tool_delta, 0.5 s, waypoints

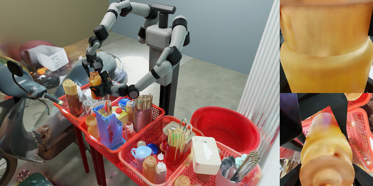R -263 589 1048, 0 100 0, -88 0 -48, 55. L -266 665 1052, -84 8 54, 54 0 84, 64. Camera 983, 0 56 83, 100 0 0

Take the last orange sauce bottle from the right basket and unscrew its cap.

R495499498500500373459 L501501502499500500460
